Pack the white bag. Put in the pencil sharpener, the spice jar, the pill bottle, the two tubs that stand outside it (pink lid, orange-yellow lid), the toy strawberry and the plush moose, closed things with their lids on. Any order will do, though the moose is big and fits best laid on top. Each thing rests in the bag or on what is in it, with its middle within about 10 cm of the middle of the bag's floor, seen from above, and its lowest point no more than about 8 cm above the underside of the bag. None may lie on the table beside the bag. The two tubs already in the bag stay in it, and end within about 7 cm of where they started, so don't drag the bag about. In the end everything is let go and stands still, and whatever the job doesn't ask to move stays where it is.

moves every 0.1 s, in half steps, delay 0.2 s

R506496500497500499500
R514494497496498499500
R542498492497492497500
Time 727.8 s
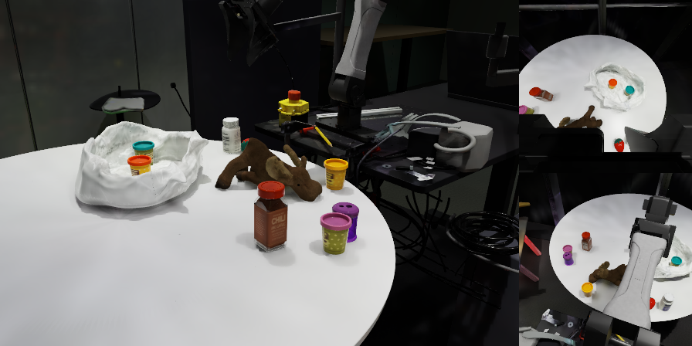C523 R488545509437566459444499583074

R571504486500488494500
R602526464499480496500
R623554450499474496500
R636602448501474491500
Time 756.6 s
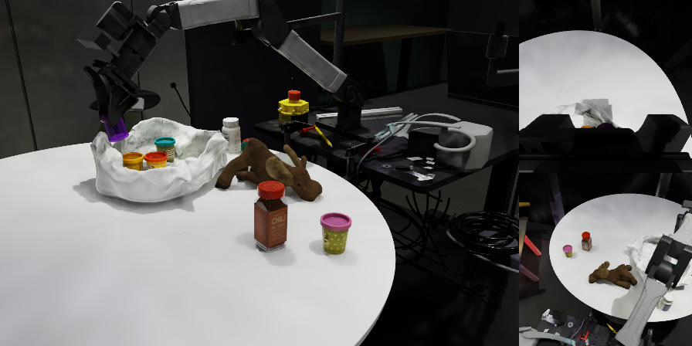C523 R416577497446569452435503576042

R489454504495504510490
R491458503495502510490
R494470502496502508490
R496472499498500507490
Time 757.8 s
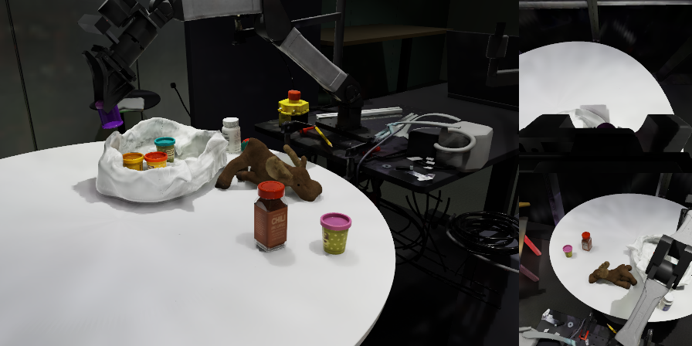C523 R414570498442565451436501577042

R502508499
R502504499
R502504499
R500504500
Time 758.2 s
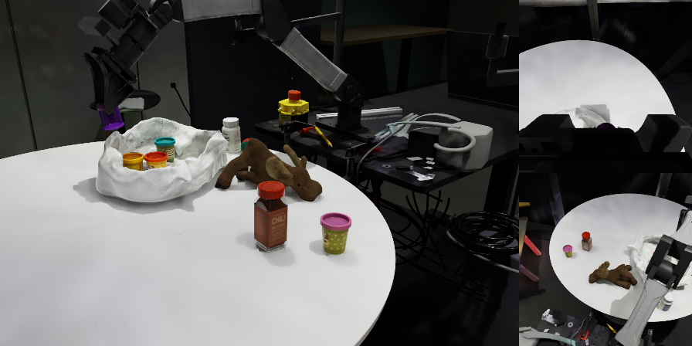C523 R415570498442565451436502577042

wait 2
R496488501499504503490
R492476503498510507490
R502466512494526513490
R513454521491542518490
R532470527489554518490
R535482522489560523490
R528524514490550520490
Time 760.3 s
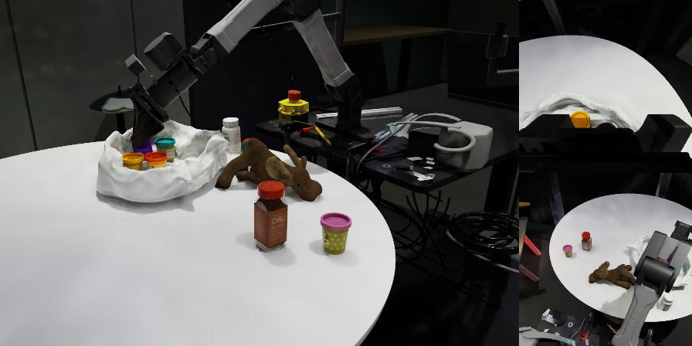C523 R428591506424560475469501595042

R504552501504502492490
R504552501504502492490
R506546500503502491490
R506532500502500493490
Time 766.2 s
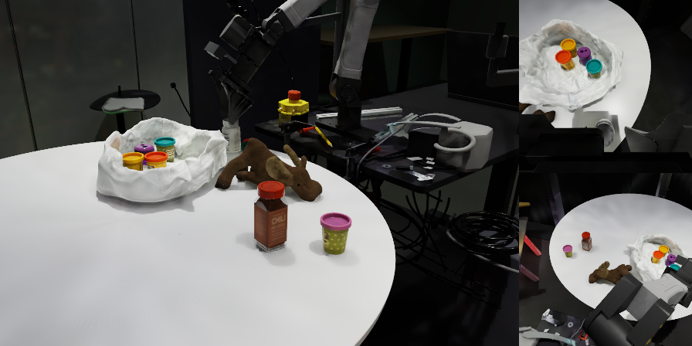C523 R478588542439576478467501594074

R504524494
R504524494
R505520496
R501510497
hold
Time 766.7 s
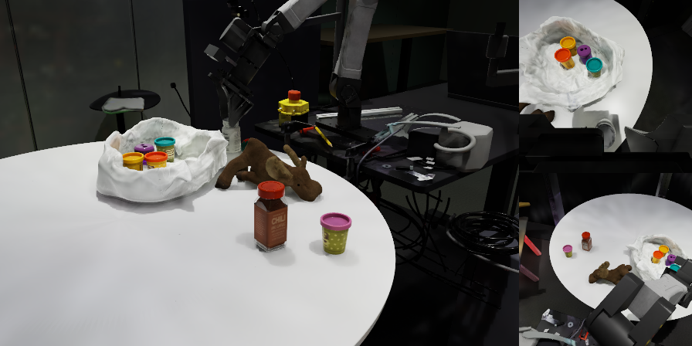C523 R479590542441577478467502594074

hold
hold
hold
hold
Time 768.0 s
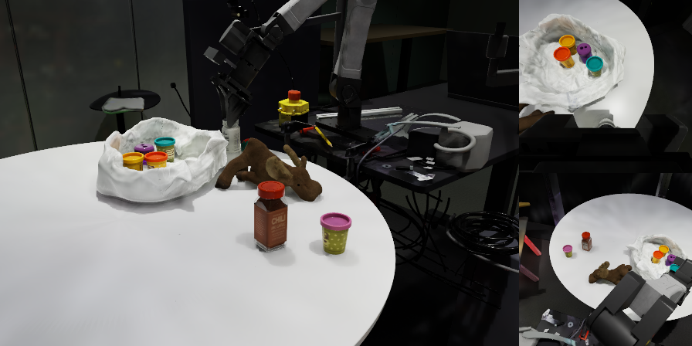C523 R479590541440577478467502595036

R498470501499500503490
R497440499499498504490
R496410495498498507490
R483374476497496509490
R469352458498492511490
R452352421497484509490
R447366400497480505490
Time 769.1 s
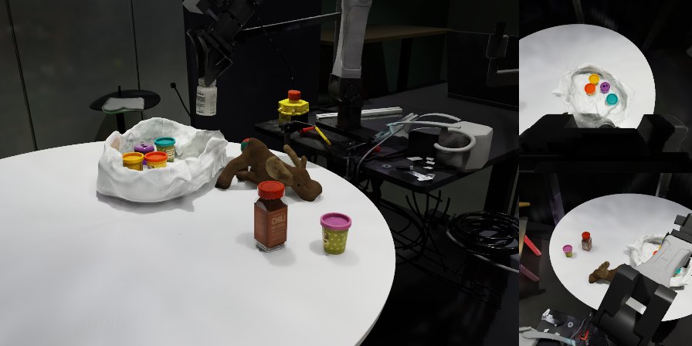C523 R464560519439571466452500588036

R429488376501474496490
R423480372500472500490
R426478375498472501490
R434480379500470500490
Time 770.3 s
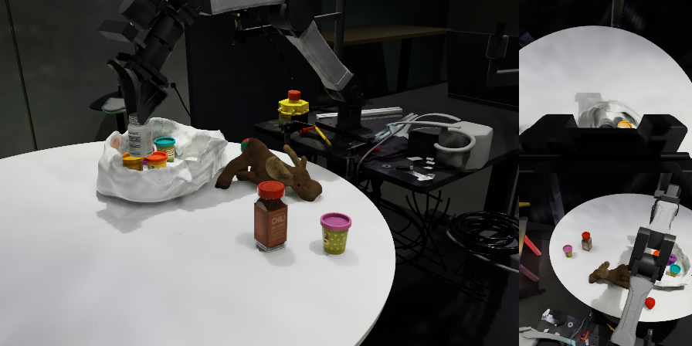C523 R438575477453575454431501573036

R493564485499492503490
R494550487501492502490
R497532491501492502490
R499524492501492502490
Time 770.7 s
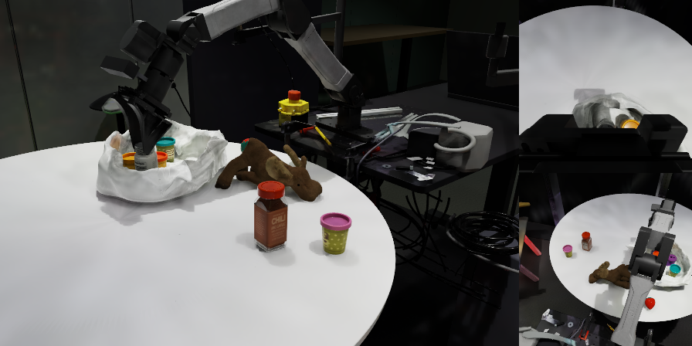C523 R438588477455578456431502573036

R500516494501492502490
R499512492499492503490
R499508492499494503490
R499510492499494503490
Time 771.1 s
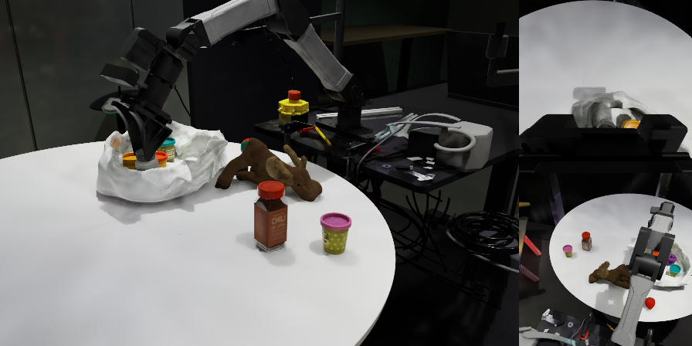C523 R438590477456578456431502572036

R499508492499494503490
R499508492498494501490
R502508493500494500490
R503508495
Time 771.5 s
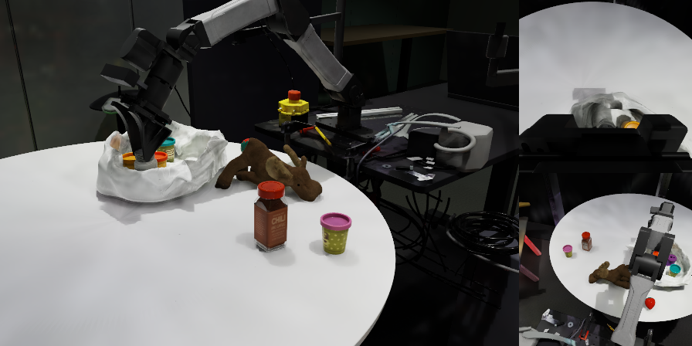C523 R438590477455577455431501572036

R503508495
R503508497
R503508497
R502508499
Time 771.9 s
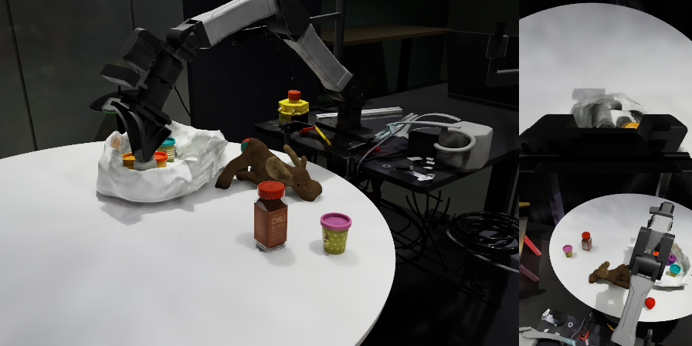C523 R438590476455577454429501571036

R502508499
R504506499
R502506499
R502506499
R502506499
R502506499
R503506501501500497518
R503506501501500497518
R504506501501500497518
R503498501
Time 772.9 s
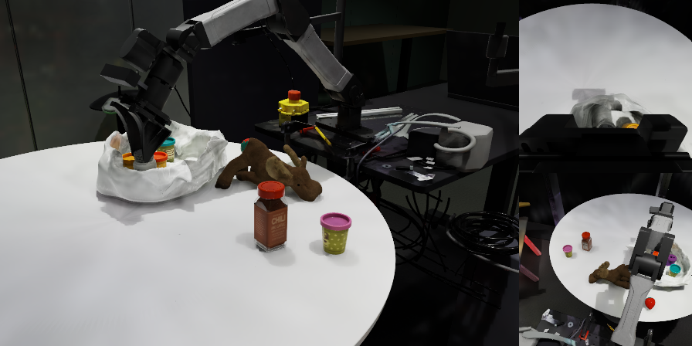C523 R438591476456577454429501570052

R499478503
R495470504
R495470504
R501452510497502505500
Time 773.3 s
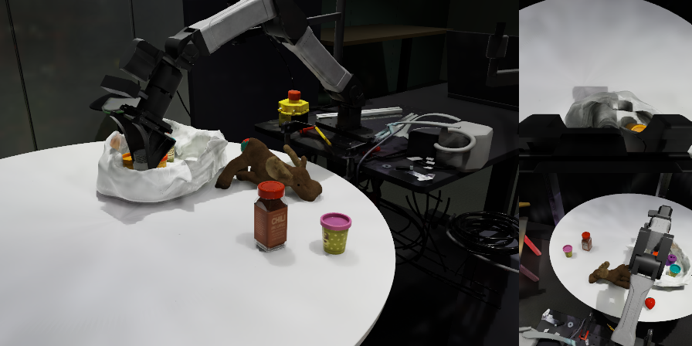C523 R439595476458579455428502570055

R508436518496504508500
R545410552497506505504
R579390585501510502500
R605394610503516501518
R606410627503520503516
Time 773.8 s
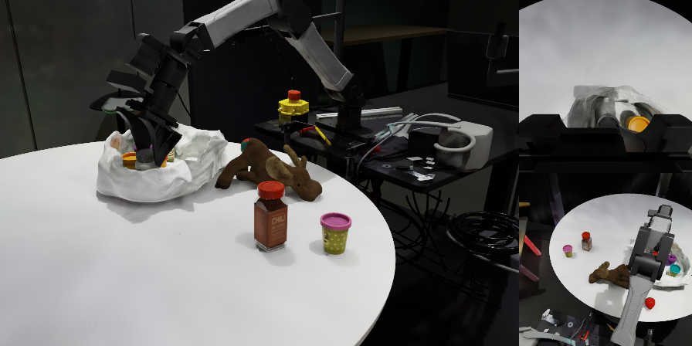C523 R447589481460581456428503570058

R609450636506524500507
R609486636509528495500
R615506634511528490500
R621510634513528487500
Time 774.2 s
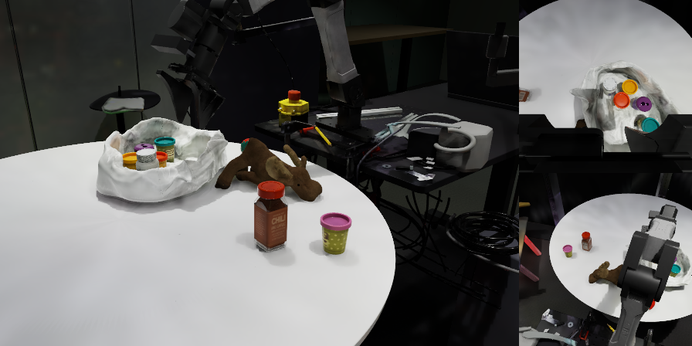C523 R467577499459582460433502574074

R623504634511528488500
R623500634509526490500
R606514620508526493500
R594532610509524495500
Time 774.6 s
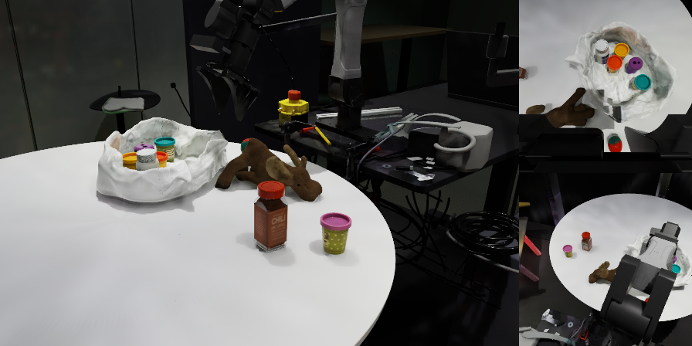C523 R486577519460586468441503581074

R565558581507518496500
R542576562508514497500
R521564537506508498500
R503544522505504503500
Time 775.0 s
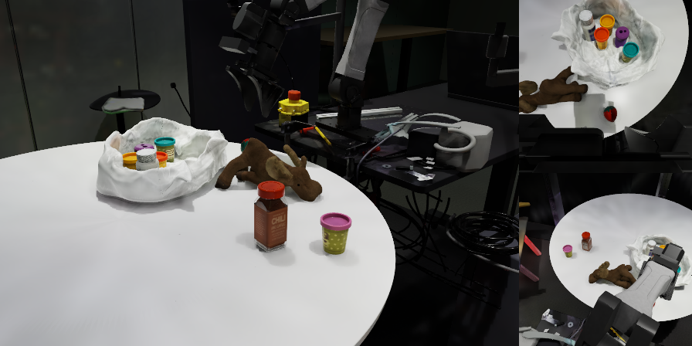C523 R500584533462589474450504587074

R487516511503502509500
R482508510502502512500
R485508511503502509500
R489508512503502508500
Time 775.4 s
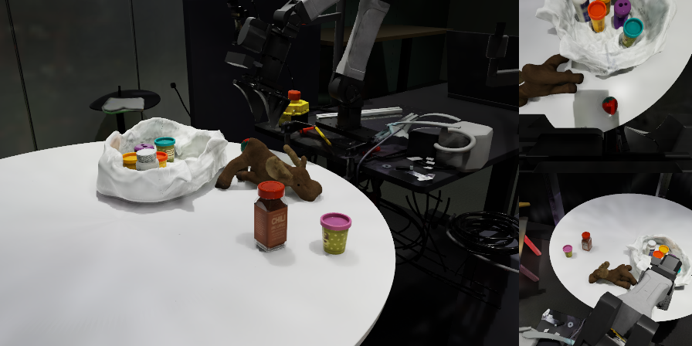C523 R502589534463590475451504587074

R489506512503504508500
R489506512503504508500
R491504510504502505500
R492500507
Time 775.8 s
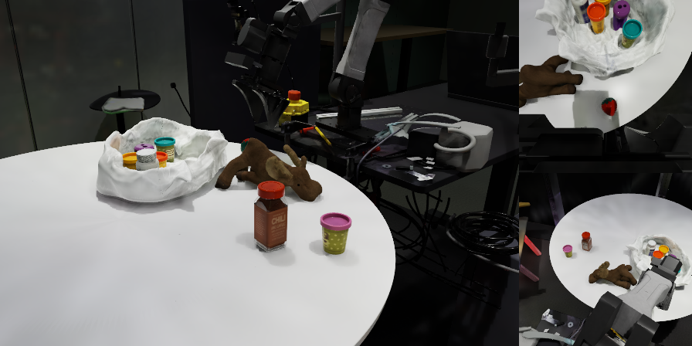C523 R502590535462589475451504587074

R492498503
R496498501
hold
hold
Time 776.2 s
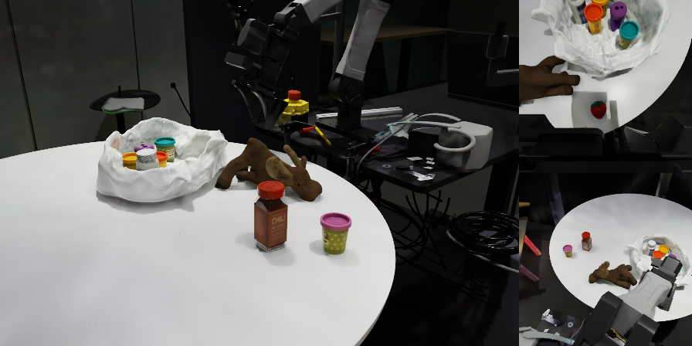C523 R501590535460589476452502587074

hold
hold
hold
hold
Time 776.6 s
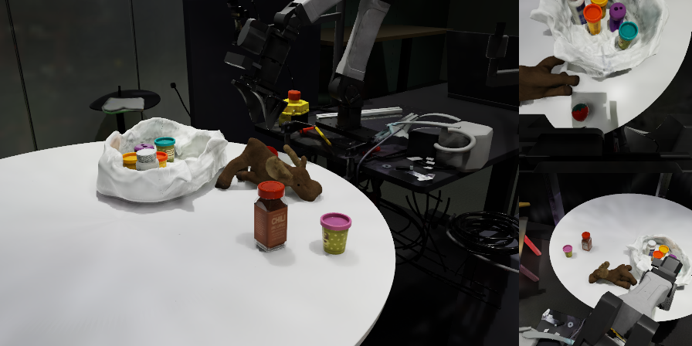C523 R501590536460589477452501588074

R507486496
R513472494
R528462476500496500500
R541454459499492498500
R549466439497488499500
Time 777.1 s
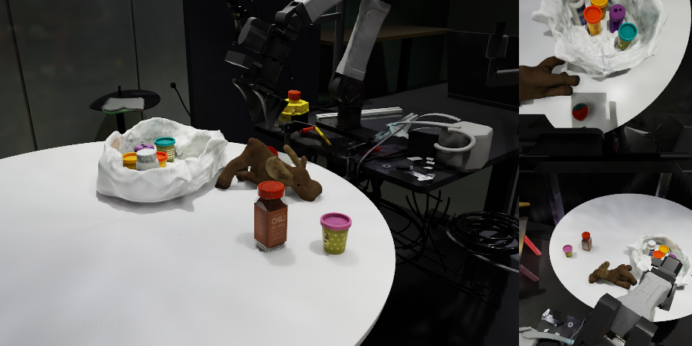C523 R502588535459588477451500587074

R552484434497488497500
R541508446497494497500
R528528459499498496500
R520534483501504496500
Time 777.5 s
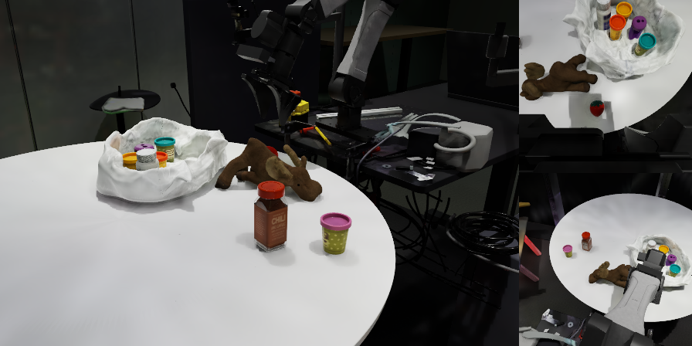C523 R509584525461587471440500580074

R515532493503504495500
R505520496501506496500
R503514495499504496500
R503512495
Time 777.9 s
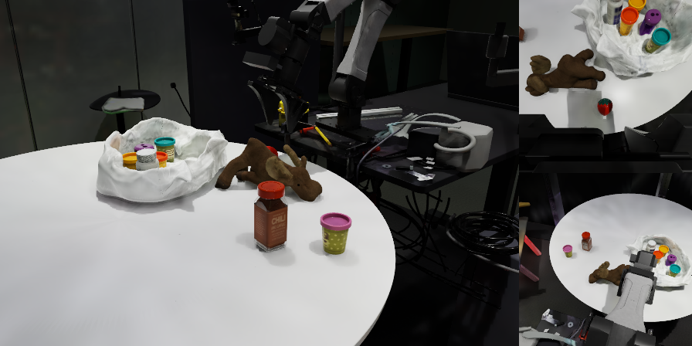C523 R511588524462588472440500580074

R505514496501504496500
R505512496501504496500
R505512496500504494500
R505510496
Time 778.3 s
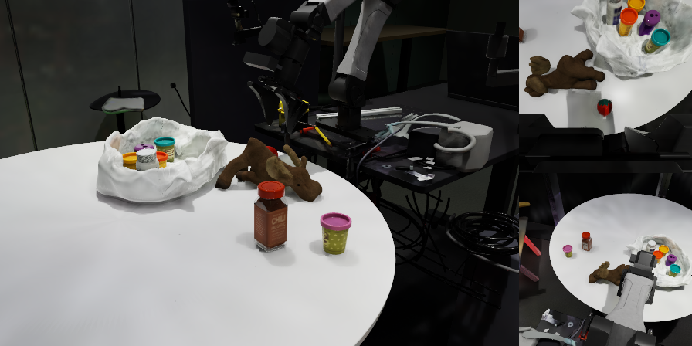C523 R511588523462588472441500580074

R505508496
R503504497
hold
hold
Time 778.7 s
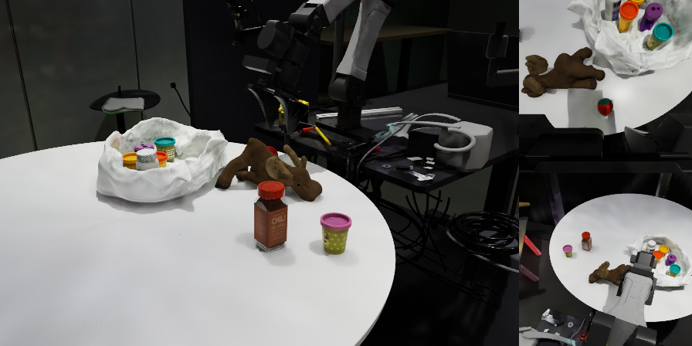C523 R512590523463589472442501581074

hold
R483506487496500506500
R464512474493500511500
R444536460493500511500
R432554449494498508500
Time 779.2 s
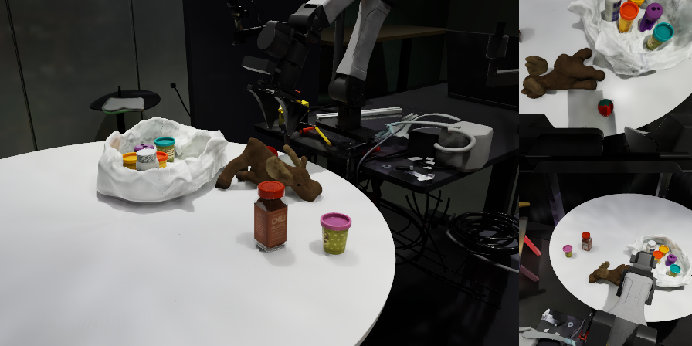C523 R510591522462588472442501581074

R446558459497498505500
R466550474499500503500
R480524484
R492514494499500503500
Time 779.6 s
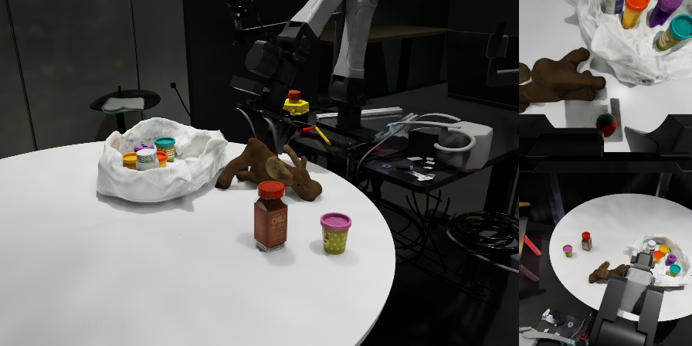C523 R505602517464589473442501581074

R495504497
R496502499
hold
R496498499
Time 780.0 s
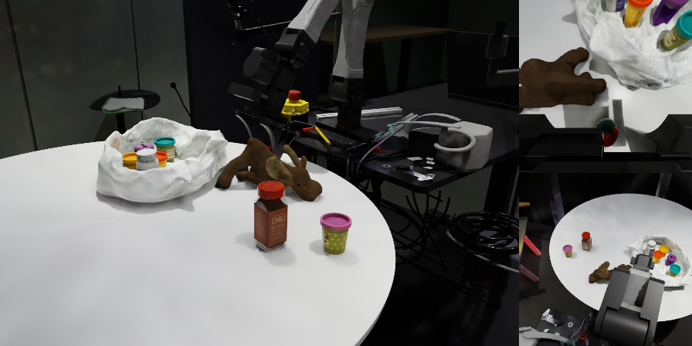C523 R504604517464589472442502581074

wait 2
R497498499501500502460
R497498499501500502460
R497498499501500502460
R498498501500500500460
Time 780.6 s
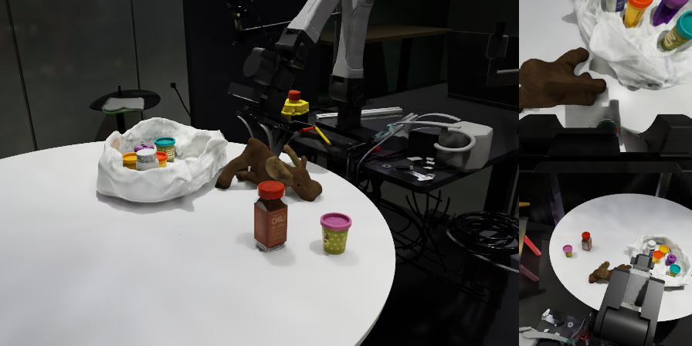C523 R504604517464589472442501581042

R498498501500500500460
R498498501500500500460
hold
R497486499
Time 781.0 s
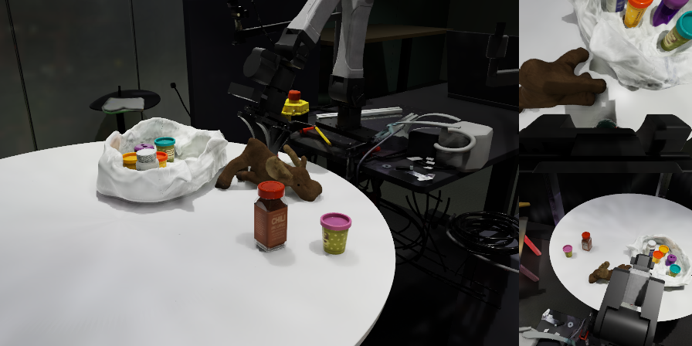C523 R504604517464589472442501581041

R496474499
R486446496500508500490
R476418491500514500490
R444390479501532497490
R426376474504546492490
R404378467506562485490
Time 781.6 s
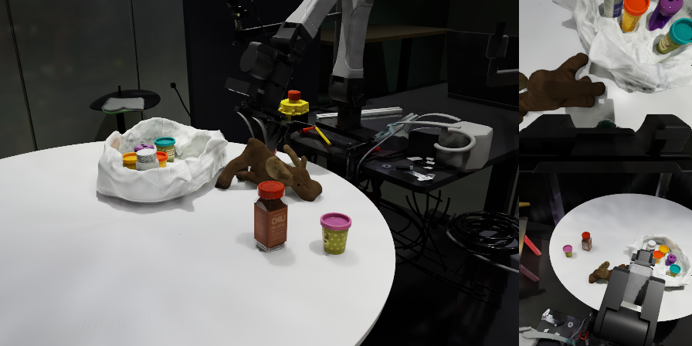C523 R500596514462589474446501584041

R401398468511572477490
R403436476513578468490
R407464481512582466490
R423500490510576467490
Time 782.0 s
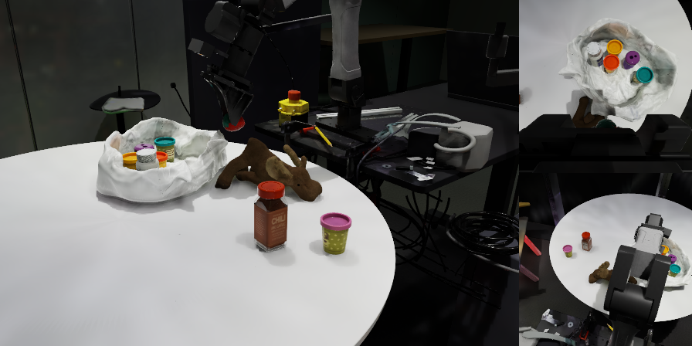C523 R477576502457589484472503596041

R437522496511568469490
R455558498506550479490
R461582496501536489490
R482596504500522494490
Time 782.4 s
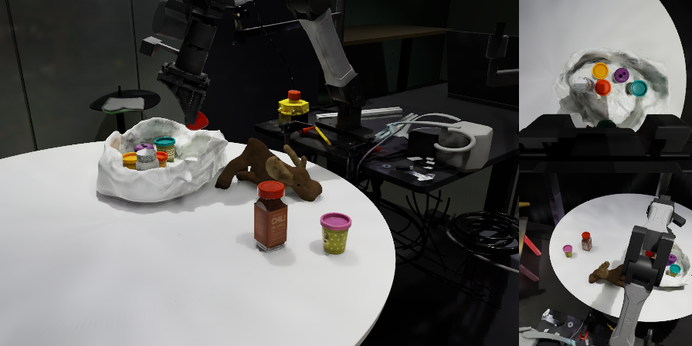C523 R460578495464593498504503600041

R484600503499514498490
R492598509500508500490
R493592511502506499490
R495570510502504499490
